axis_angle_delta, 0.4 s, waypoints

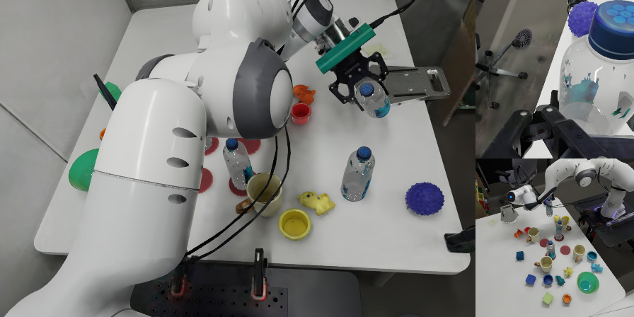R 605 -387 199, -47 -58 -67, -30 82 -49, 64. Camera 16 -196 856, 53 18 -83, 8 -98 -17

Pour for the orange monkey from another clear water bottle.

position: 3.1 5.0 2.6; rotation: -0.55 -0.65 -0.51 23.5; gripper: 2.4
